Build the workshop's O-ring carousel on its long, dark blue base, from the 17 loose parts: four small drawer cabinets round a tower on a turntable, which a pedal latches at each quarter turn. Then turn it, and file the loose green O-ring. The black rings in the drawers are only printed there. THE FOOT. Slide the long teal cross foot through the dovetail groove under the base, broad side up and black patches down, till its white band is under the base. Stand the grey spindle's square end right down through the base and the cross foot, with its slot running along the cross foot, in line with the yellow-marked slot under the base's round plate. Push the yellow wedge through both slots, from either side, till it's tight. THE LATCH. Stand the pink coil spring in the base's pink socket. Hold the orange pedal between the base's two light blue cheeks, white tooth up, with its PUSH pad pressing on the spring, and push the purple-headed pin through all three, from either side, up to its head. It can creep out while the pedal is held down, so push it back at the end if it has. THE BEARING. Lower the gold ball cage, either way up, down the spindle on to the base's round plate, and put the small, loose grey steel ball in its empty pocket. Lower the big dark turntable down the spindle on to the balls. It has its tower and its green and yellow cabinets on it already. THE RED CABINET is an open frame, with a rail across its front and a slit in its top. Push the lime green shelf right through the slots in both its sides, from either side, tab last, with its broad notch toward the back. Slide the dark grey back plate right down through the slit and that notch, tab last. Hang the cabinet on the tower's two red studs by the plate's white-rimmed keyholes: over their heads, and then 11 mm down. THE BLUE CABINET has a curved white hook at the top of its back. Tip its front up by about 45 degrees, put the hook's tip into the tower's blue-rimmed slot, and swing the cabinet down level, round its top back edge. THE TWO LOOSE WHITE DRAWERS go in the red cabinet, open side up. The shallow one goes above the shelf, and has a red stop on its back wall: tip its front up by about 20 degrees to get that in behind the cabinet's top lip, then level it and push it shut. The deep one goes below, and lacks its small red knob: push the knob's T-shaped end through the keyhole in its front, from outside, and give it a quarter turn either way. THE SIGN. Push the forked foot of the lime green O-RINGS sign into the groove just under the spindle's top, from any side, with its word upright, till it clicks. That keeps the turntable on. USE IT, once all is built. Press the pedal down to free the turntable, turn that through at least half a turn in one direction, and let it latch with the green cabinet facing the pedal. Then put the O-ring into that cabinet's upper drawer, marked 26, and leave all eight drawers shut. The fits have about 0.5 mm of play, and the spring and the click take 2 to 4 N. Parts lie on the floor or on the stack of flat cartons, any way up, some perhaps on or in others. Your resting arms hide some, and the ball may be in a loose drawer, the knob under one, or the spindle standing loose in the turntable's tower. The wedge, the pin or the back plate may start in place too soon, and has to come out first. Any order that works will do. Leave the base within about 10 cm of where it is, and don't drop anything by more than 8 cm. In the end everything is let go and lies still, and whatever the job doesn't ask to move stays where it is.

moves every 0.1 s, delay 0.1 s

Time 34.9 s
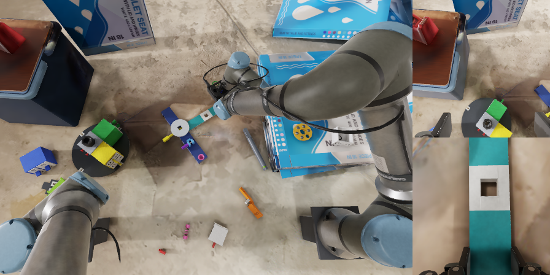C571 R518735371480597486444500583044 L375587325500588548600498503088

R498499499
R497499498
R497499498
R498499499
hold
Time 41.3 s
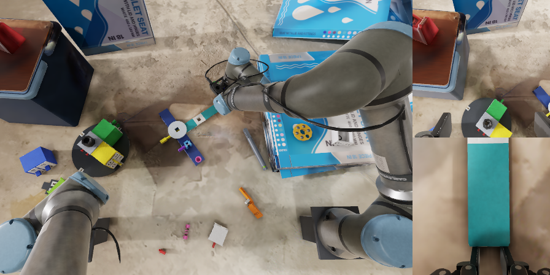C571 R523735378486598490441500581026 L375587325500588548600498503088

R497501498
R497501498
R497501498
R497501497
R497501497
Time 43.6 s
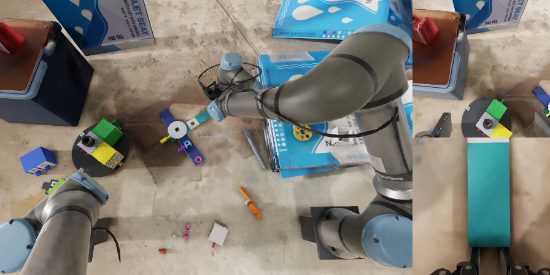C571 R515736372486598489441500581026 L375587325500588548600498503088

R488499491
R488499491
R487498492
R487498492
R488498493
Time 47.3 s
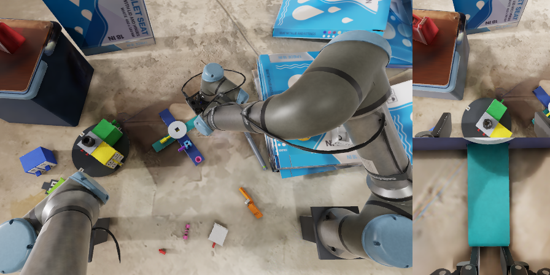C571 R498735359486598489441500581026 L375587325500588548600498503088

R510444507502499495500
R507444505504499491500
R502464502503499492500
R501484501502500497500
hold
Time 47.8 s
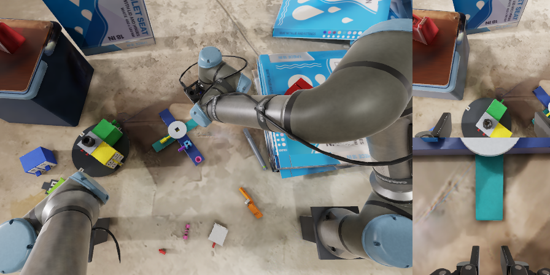C571 R501716361495600493440503580026 L375587325500588548600498503088

hold
hold
hold
R499494496
R497481484
R497464466
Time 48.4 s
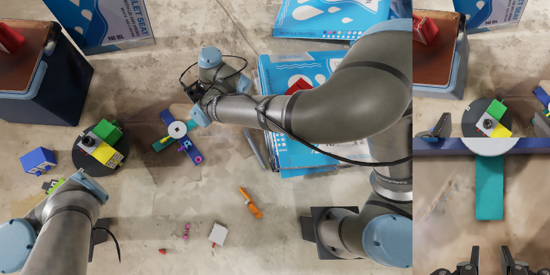C571 R501715360495600493440502580026 L375587325500588548600498503088

R499448447501500498500
R504437432
R511432420502500498500
R522433414502500498500
R533439411502500498500
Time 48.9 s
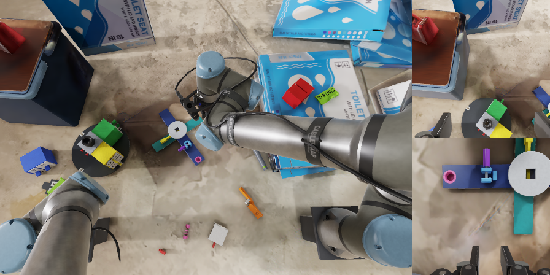C571 R503689332497600495440502580026 L375587325500588548600498503088

R544448414502500498500
R551459420
R553470430502500499500
R552481442502500499500
R546489455
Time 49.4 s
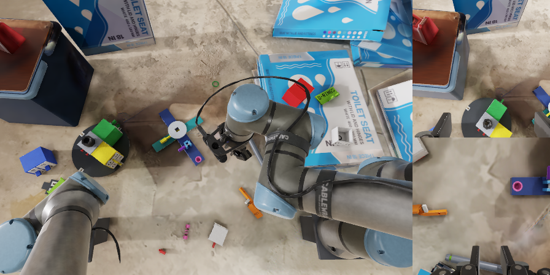C571 R525669296499600498440502580026 L375587325500588548600498503088

R537495468502500499500
R523499481
R510501492
R503501499
hold
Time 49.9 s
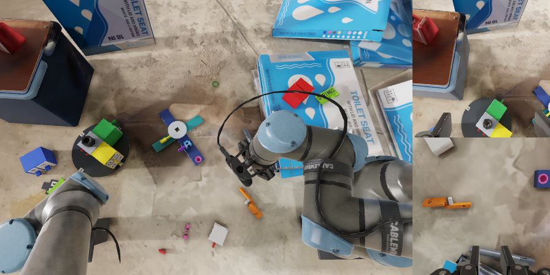C571 R537667285500600500440500580026 L375587325500588548600498503088

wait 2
L501500504500503500500
L505501515499510501500
L512503532497520503500
L522507550496530505500
L533515565495538506500
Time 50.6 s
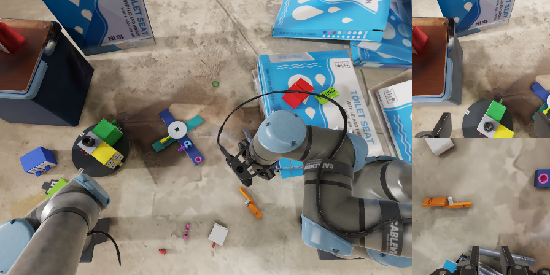C571 R537667285500600500440500580026 L379588335507589545598501482088

L547524575495543506500
L563534579496547506500
L578544578496548506500
L589552570497547506500
L592556559497543505500
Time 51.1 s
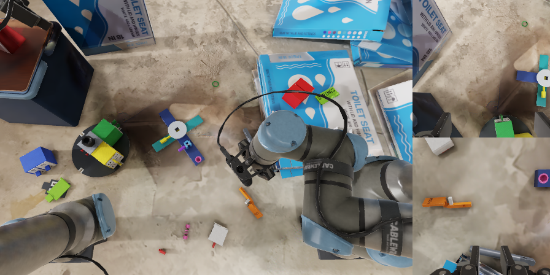C571 R537667285500600500440500580026 L404602366524593528567505426088

L587554544498537504500
L572546530499529503500
L548530516500518502500
L521513506500508501500
L505503502
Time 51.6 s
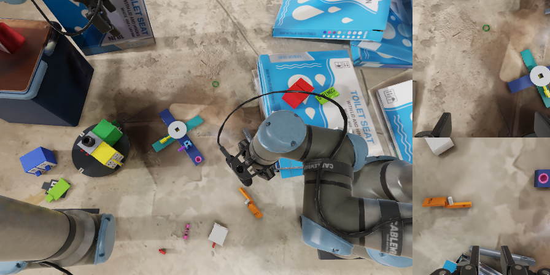C571 R537667285500600500440500580026 L436622383529595513525506403088

hold
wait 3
L508504502500503500500
L528518507500510501500
L559538511499521502500
L591561511499531503500
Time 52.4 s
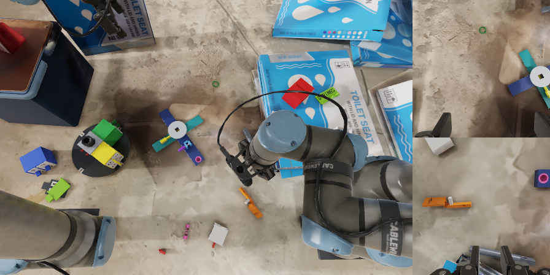C571 R537667285500600500440500580026 L443626385529595510516506401088

L617581503499539503500
L636600488499545503500
L591568486499530502500
L595576473499531502500
L608590455499536502500
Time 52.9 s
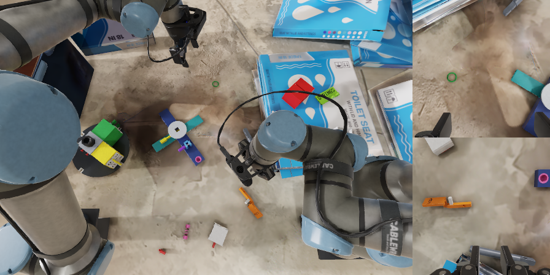C571 R537667285500600500440500580026 L491661383526596493461504408088

L595580459499532502500
L583579449499529502500
L582584437499530501500
L571574443499527501500
L553562447499522501500
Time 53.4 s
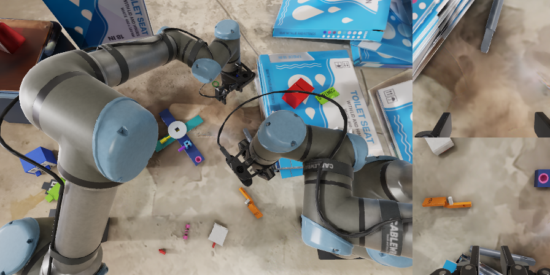C571 R537667285500600500440500580026 L537704356515597479418500443088

L542554452500519501500
L542554450499519501500
L517523478500508500500
L504505495
hold
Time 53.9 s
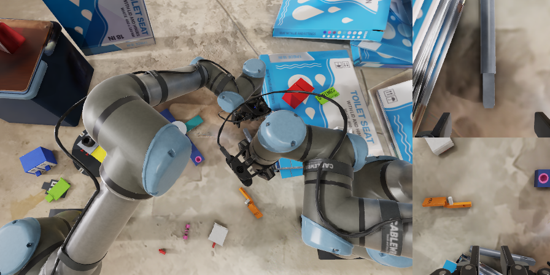C571 R537667285500600500440500580026 L549719342510597476408500460088

hold
hold
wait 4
L501506498499500500460
L502511497499500500460
L502516496499501500460
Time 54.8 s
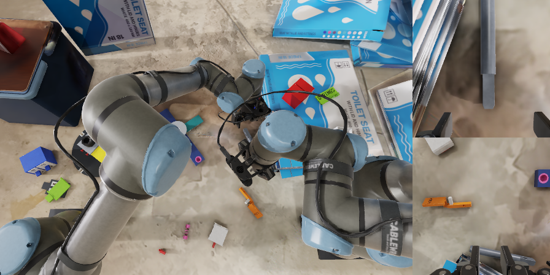C571 R537667285500600500440500580026 L550720342510597476408500460078

L503516496500501500472
L502512497500501500486
L502511497
L501511497
L502512497
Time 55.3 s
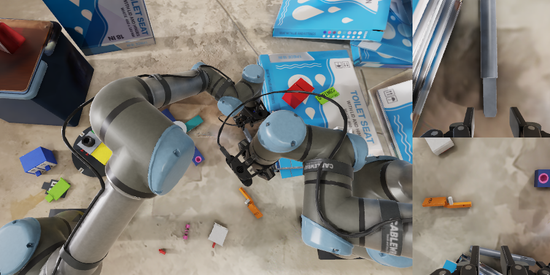C571 R537667285500600500440500580026 L550725341510596475408500461042

L501511497
L501511497
L501510497
L501509497
L501508497
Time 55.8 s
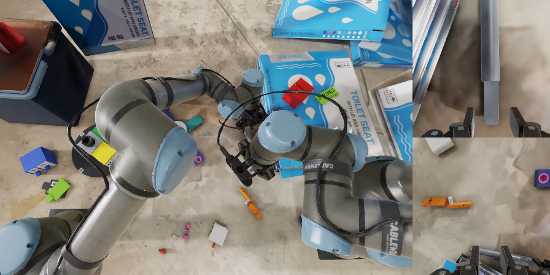C571 R537667285500600500440500580026 L551729340510596476408500461042

L500508497
L500508498
L500508498
L500507498
L501506498
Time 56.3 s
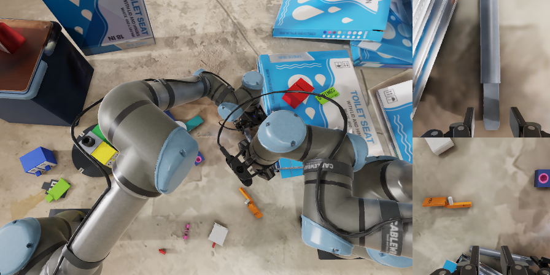C571 R537667285500600500440500580026 L551731339510596475408499461042

L501505499
L501505498
L500504499
L500505499
L500505499
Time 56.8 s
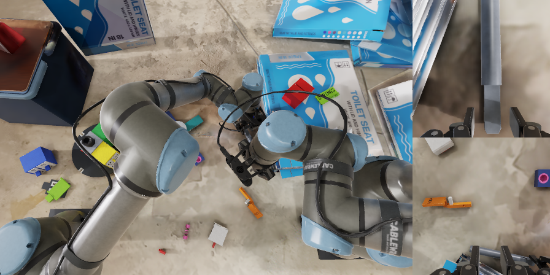C571 R537667285500600500440500580026 L551733339510596476408500461042

L500506498
L500505499
L500505499
L500505498
L500505498
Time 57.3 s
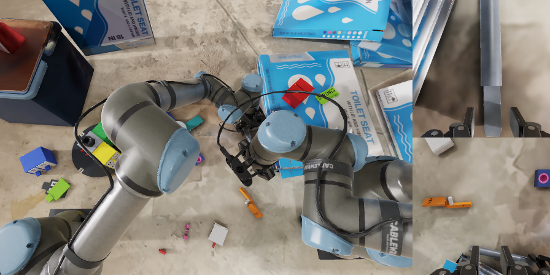C571 R537667285500600500440500580026 L551734338510596476408500461042

L500505498
L500505498
L500504499
L500503499
L500502499
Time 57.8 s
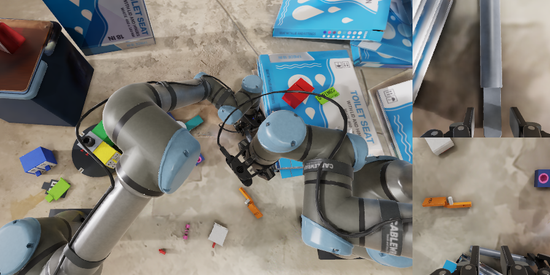C571 R537667285500600500440500580026 L552735338510596475408500461042

L500502499
L500502499
L500502499
hold
hold
hold
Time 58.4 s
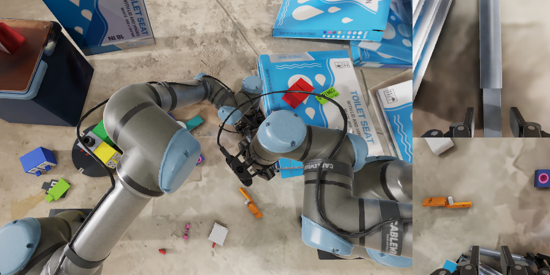C571 R537667285500600500440500580026 L552736338510596475408499461042

hold
L500500500500500500460
L500499501500500500460
L500499501500500500460
L500500500500500500475
L500500500500500501481
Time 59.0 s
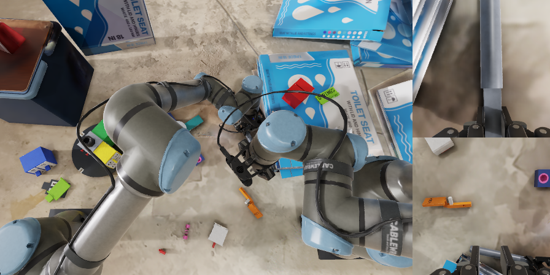C571 R537667285500600500440500580026 L552736338510596475408499461019

L500500500500500501481
L500480500500500500481
L500460500
L500464500
L500483502
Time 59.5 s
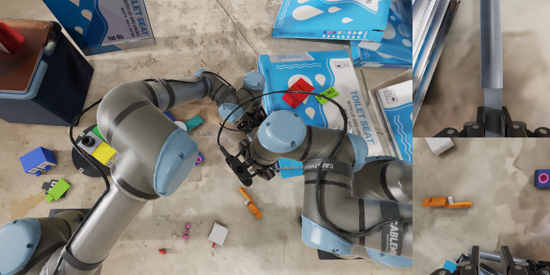C571 R537667285500600500440500580026 L552726338510596475408499461019

hold
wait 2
L497500502500499500490
L491502505499495498490
L482505509497490495490
L472505513496484492490
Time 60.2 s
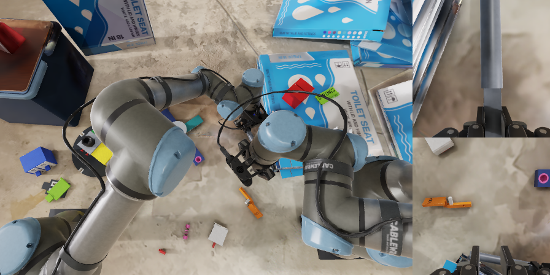C571 R537667285500600500440500580026 L550727339512596475409500457019

L463505514495480490490
L455503513494476489490
L449499511493473487490
L444493506493471485490
L441486500492471484490
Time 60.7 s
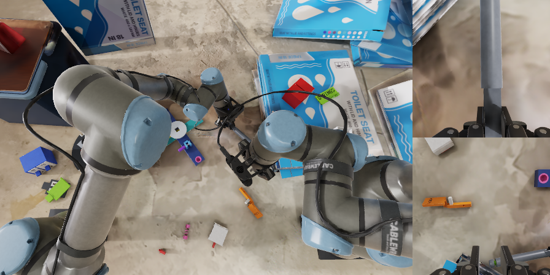C571 R537667285500600500440500580026 L531728344537589475431509428019

L440479493492471483490
L441472487492472483490
L444466480492473482490
L449460476493475482490
L455457472493478483490
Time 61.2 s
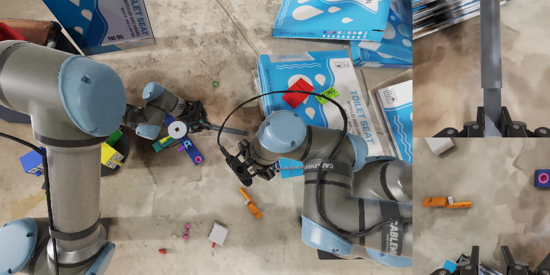C571 R537667285500600500440500580026 L504717338568572489472512405019

L462455471494481485490
L470457472495484487490
L477462476496486489490
L484471482497490491490
L490482489498494495490
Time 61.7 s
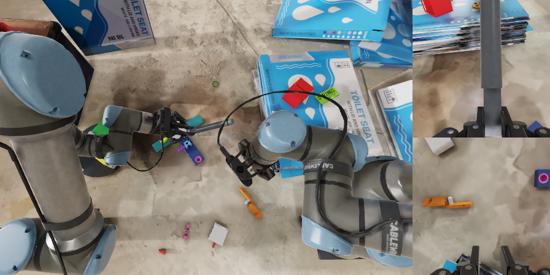C571 R537667285500600500440500580026 L489699325583555505502506400019

L496491495500498498490
L499497499
hold
hold
hold
R494480508496507499519
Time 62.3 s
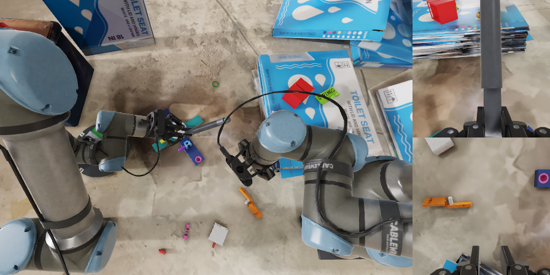C571 R537667285500600500440500580026 L487695323585552507505505400019

R488460517491513498519
R484445523488518497519
R485446523488518497507
R485446522489518497500
R484446523489518497500
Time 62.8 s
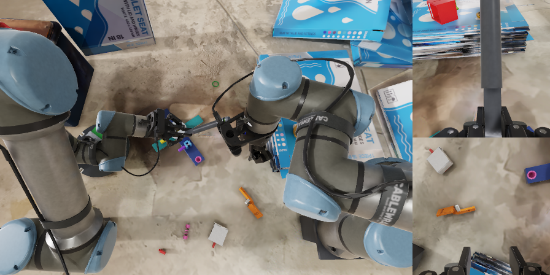C571 R531645294502599483462516591045 L487695323585552507505505400019

R484446522489518497500
R484446523488518497500
R484446523488518497500
R484446523488518497500
R484446523488518496500
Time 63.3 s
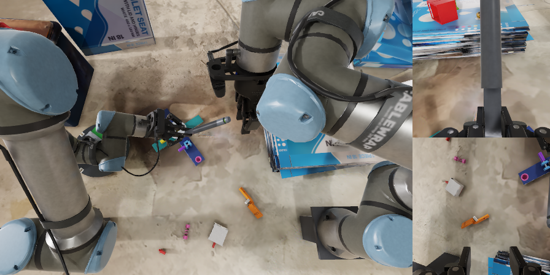C571 R523620304500594465490535593045 L487695323585552507505505400019

R484446523488518497500
R484446523489518497500
R484446523489518497500
R490466514493511497500
R496486506496505499500
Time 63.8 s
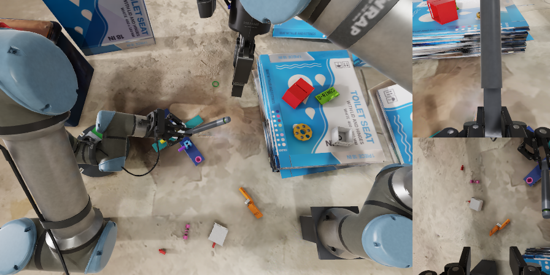C571 R516596315493587451517550585045 L487695323585552507505505400019

hold
hold
hold
hold
R495509503499502500500
R482534512494510499500
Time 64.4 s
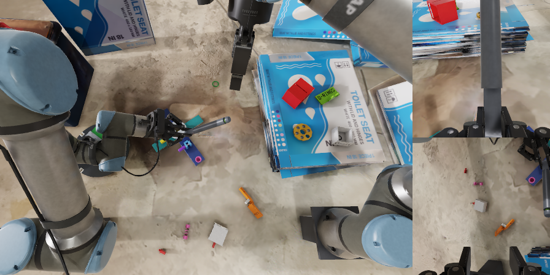C571 R516597314493586450517551585045 L487695323585552507505505400019

R468569525487520497500
R461602535480529495500
R464622538476534494500
R474632535473537493500
R487628529472536492500
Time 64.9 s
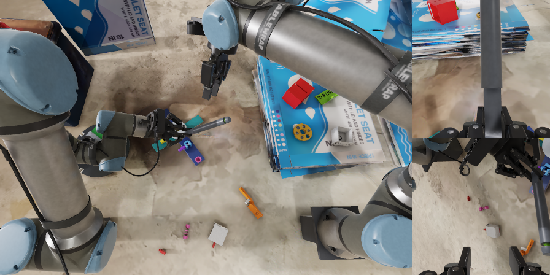C571 R502635327475572436548567557045 L487695323585552507505505400019

R499614520474531493500
R505589512479525495500
R506556505486516497500
R504525502493507498500
R501507501
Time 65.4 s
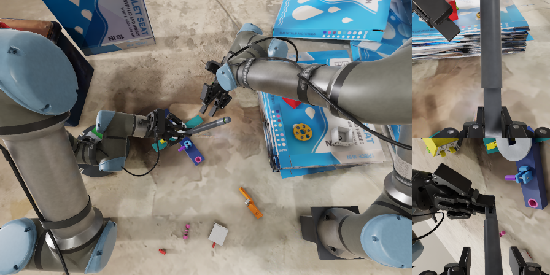C571 R502677334452552429568573508045 L487695323585552507505505400019

hold
hold
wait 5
R498503496
R495506492
R493509488500500501500
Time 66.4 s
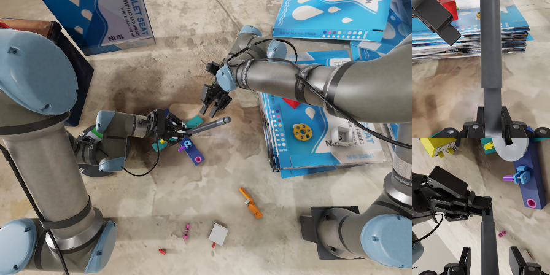C571 R501678334453552429568572508045 L487695323585552507505505400019

R492508488
R495505491
R495505492
R495505492
R494505492
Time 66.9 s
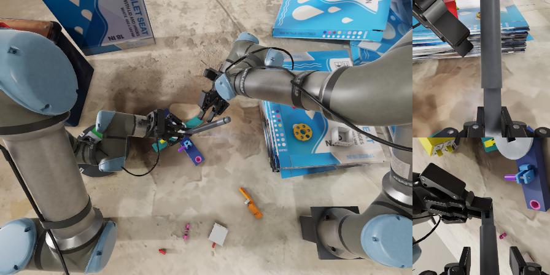C571 R499681330452552429568573508045 L487695323585552507505505400019

R495505492
R496505493
R496505493
R496504494
R496504494
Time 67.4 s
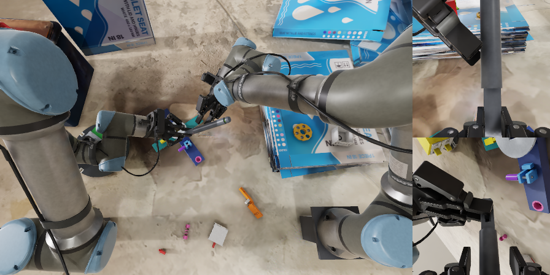C571 R497683327452552429568573508045 L487695323585552507505505400019

R496503494500501501500
R496503495
R497502495
R497502496
R498502495
